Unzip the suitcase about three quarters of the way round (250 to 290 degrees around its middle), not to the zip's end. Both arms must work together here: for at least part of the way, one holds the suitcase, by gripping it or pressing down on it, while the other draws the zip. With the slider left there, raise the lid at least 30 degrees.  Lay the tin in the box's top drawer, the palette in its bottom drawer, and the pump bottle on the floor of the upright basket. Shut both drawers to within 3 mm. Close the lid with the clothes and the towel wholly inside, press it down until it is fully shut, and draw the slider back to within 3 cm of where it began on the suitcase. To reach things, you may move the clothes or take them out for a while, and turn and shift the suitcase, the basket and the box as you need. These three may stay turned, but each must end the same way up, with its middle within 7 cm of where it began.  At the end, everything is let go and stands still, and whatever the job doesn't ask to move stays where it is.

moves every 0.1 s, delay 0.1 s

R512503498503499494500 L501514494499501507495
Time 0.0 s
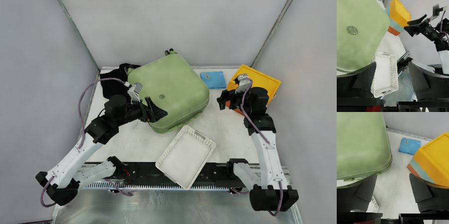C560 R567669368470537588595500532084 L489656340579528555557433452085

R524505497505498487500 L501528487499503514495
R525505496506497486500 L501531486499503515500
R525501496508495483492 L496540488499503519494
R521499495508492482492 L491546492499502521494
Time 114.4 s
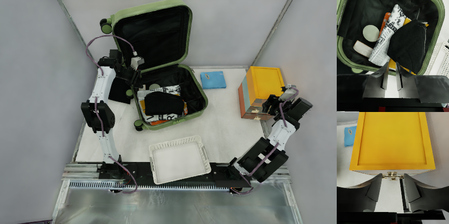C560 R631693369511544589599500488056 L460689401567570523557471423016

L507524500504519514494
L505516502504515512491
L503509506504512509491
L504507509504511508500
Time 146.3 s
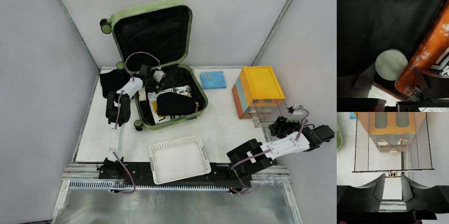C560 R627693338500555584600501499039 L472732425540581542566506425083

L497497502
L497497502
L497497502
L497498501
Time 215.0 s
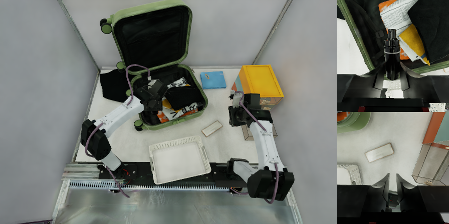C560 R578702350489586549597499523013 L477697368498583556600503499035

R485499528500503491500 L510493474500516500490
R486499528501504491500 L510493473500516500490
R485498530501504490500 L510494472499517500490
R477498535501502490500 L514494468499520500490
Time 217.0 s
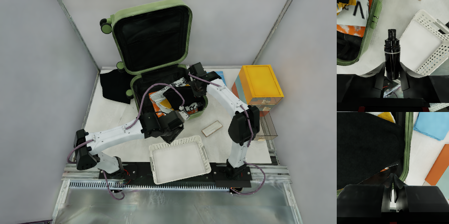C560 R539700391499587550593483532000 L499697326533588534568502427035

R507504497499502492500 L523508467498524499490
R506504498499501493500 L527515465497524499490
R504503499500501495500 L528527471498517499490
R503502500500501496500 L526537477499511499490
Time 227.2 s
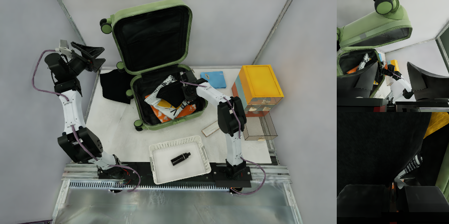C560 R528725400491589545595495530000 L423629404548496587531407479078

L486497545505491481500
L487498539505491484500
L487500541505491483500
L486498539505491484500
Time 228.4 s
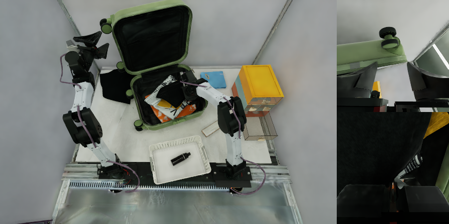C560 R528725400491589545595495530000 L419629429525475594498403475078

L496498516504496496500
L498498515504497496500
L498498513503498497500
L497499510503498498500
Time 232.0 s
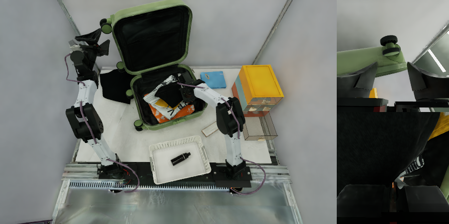C560 R525725397493590544595493530000 L418629435519470593493405471078

R478497495499498507500
R477496495499498507500
R475496494499498508500
R477496495499498508500
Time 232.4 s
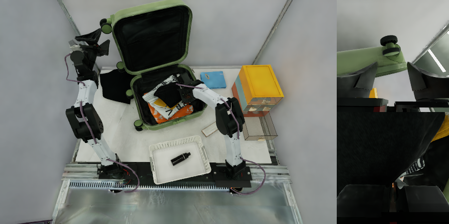C560 R523725396493590543595493530000 L418629435519470594493405471078

R479496496499498507500
R481496498500498507500
R482496499500498507500
R483496499500498507500
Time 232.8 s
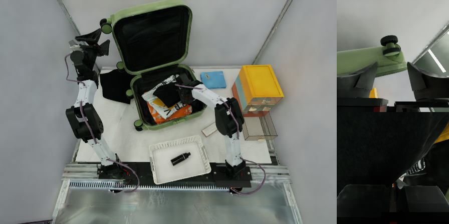C560 R522725395492590543595494530000 L418629435519470594493405471078

R483496500500498507500
R483496500500498507500
R484496500500498507500
R484496500500498507500
R495487496500498507500
R507479493500498507500
R518464482500498507500
R529450473500498506500
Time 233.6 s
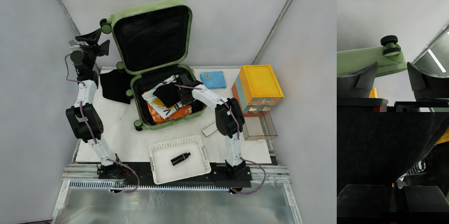C560 R521725393490590542595496531000 L418629435519470594493405471078

R535433475502499504500
R527435493507500504500
R524427502511501505500
R523438503510507504514
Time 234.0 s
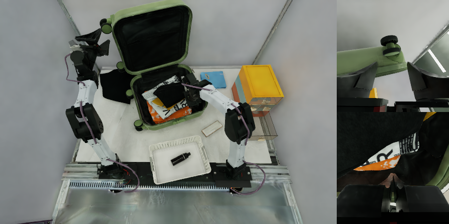C560 R530715381489593534595500532000 L418629435519470594493405471078

R525442503510513503508
R528448502511521503513
R530454500512527502500
R533462497512531501513
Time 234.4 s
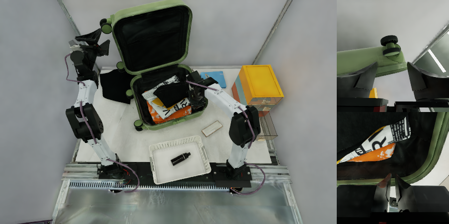C560 R535708376493594533598499522013 L418629435519470594493405471078

R536471493511533500508
R537478490510534500514
R537481490510535500509
R533482492510535500515
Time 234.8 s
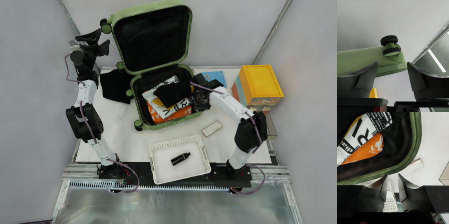C560 R541707369504595532600496499026 L418629435519470594493405471078

R531482493511536501510
R529485494511536501516
R528488493511536501510
R528488493510535501515
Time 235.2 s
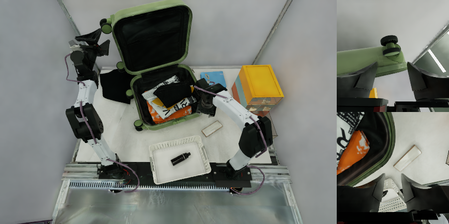C560 R548708362515595528595494471044 L418629435519470594493405471078

R527489493510535501509
R527490493510535500516
R526491492510535500510
R524493495510535500516
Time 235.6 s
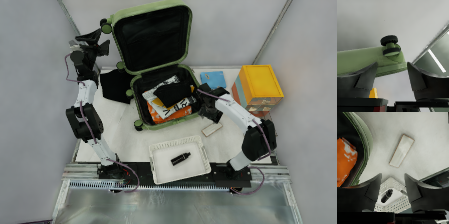C560 R553710355523595521583492445062 L418629435519470594493405471078

R521494498510535500509
R516501503510532499512
R511508506510528499506
R508513507510520499500
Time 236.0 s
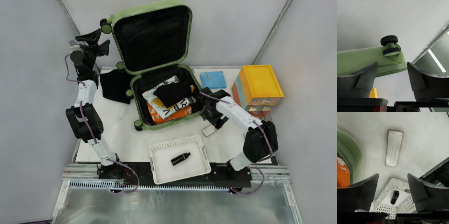C560 R555714350529595514564492424077 L418629435519470594493405471078

R504514509510513499500
R502512513511508499500
R499508517512505499500
R498504518512503499500
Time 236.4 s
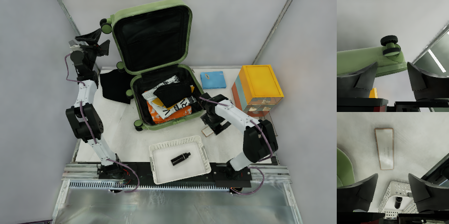C560 R557721346532594508554489417079 L418629435519470594493405471078

R498502519512502500500
R499500518512502500500
R500500518511502499500
R499499517511502499500
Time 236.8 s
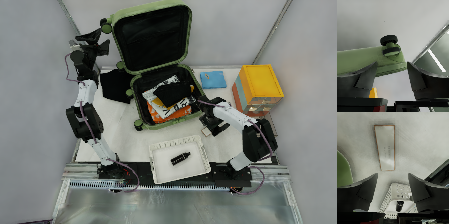C560 R555725346532594509553490416079 L418629435519470594493405471078

R500499518511502499500
R501497518511502499500
R502495518510502499500
R502492519510501499500
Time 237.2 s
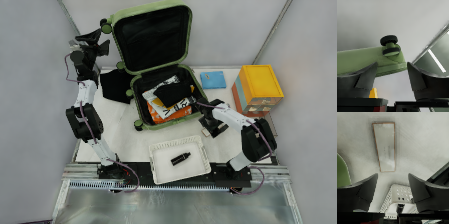C560 R555727345532594510553491416079 L418629435519470594493405471078

R502492519510501499500
R502492518510501499500
R502491518510501499500
R502492516509501499500
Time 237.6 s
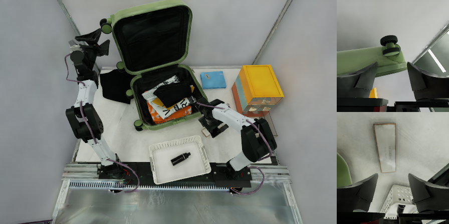C560 R555727346532594511553492415079 L418629435519470594493405471078

R502492513507501500500
R501492509505501501500
R500493506504501501500
R499494504
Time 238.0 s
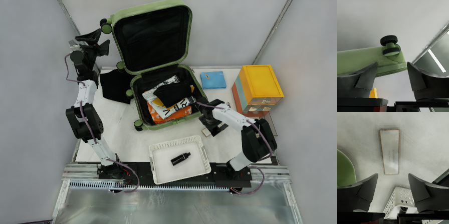C560 R555726349534593516553495415079 L418629435519470594493405471078

R499496502
R499498502
R499499501
R499499501
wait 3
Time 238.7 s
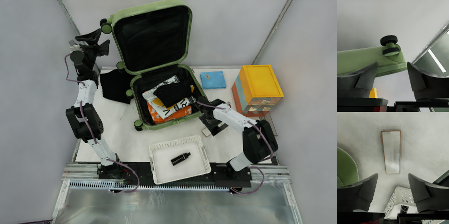C560 R555725350533593518552497415079 L418629435519470594493405471078

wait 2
R503509503499499501500 L502498508
R507518506 L505496517
R509523508 L507495525499501501500
R511528504497498501500 L506504533
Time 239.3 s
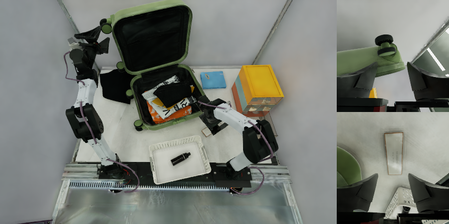C560 R556725352532593520551501414079 L420623434520467592494406467078

R508526498495497500500 L499522534493499499500
R506524496495497500500 L496532535491498499500
R504522496495497500500 L496532533491497499500
R505522494495497500500 L497524531493497499500
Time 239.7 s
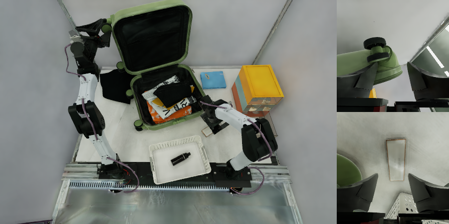C560 R558729355532592521551502414079 L422619439522466591494406466078

R506522493494497500500 L497522528494497499500
R506521492494497500500 L496523524495497499500
R505521493494498500500 L494524521495497499500
R505522492494498500500 L495524519495497499500
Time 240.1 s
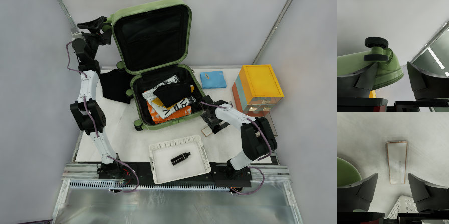C560 R559731356532592521552502414079 L423619443522467592493406467078

R505522492494498500500 L495523518495497499500
R505521491494498500500 L495523518495497499500
R504519491494498500500 L495523517495497500500
R503517490494498500500 L495523517496497500500
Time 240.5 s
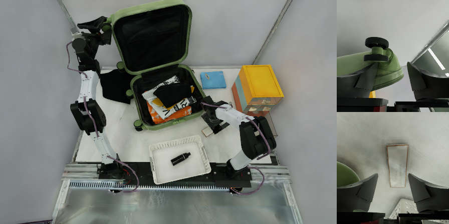C560 R560733356532592521551502414079 L423619444522467592493406468078

R503516489494497500500 L495523516496498500500
R503515489494498500500 L496523515496498499500
R503515488494498500500 L496518511496499499500
R502512490495498500500 L498508504
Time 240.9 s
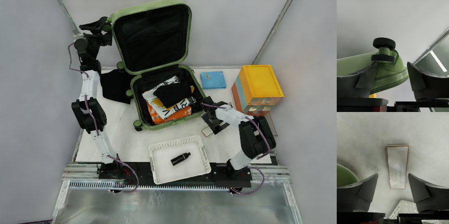C560 R560735356532593520552501415079 L422624447520470593494405471078

R501507494497499500500
R500502498 L500495497
L500495497
L500495497
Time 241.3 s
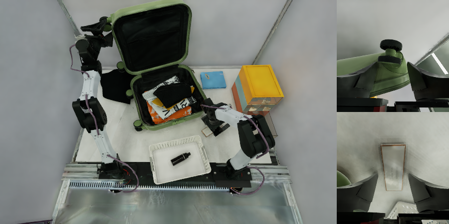C560 R561737354531593518553498415079 L422626449520472594493404472078

L500495497
L500495497
L500495497
L500495497
L500495497
L500496497
L501495497
L501496497
L501496497
L501495497
L501495497
L500496498
L500496498
L500497498
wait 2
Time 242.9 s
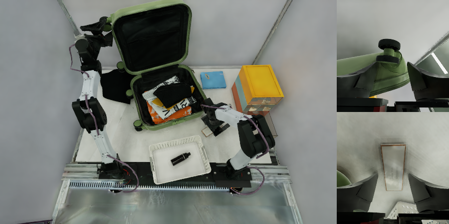C560 R561737354531593518553498415079 L422625448520471594493404472078

hold
R500500500500500500460 L500502501500500500460
R500500500500500500460 L500502501500500500460
R500500500500500500460 L500502501500500500460
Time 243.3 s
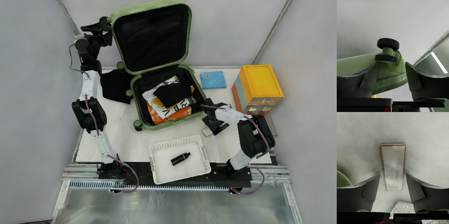C560 R561737354531593518553498415058 L422625448520471594493404472054

R500500500500500500460 L499502501500499500460
R500500500500500500460 L499502501500499500463
R500500500500500500460 L499501501500499500481
L498504502
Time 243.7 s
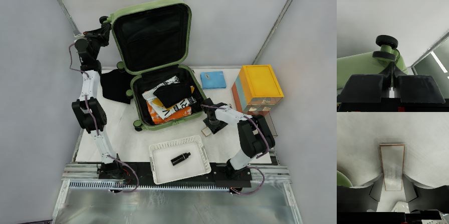C560 R561737354531593517553498415048 L423624447521470593493404471000

L498504502
L499504502
L499503502
L499504502
L498504502
L499503502
L499504502
L499503502
L498503502
L499503502
L499503502
L499503502
L498503502
L499503502
L499503502
L499503502
L499503502
L499503502
L499503502
L499503502
L499503501
L499503501
L499502501
L499502501
L499502501
L499502501
L499502501
L499504499
L499505496
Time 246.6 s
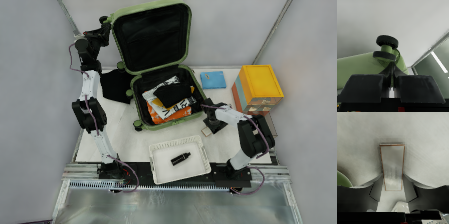C560 R561737354531593517553498415048 L422625447520471593494404471000

L499506494
L503496490502502501500
L507482486506504502540
L509473485508505503540
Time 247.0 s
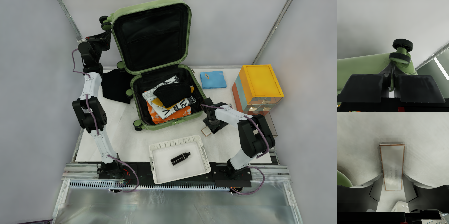C560 R561737354531593517553498415048 L420634450516477596492403478003

L510471484508505503540
L509471484508505503540
L509471484508505503540
L508469485508504502530
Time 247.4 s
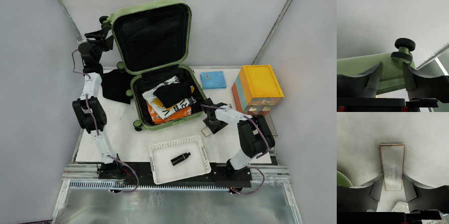C560 R561737354531593517553498415048 L421635450517478596493403479065

L505467485509502501508
L504471487508502500500
L503483493504502500500
L501498500
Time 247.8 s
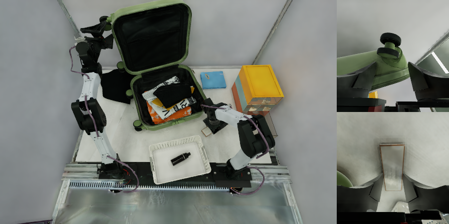C560 R561737354531593517553498415048 L422624445519468593495405468083

L500511506496501499500
L499516507495501499500
L499516508495501499500
L499516507495501499500
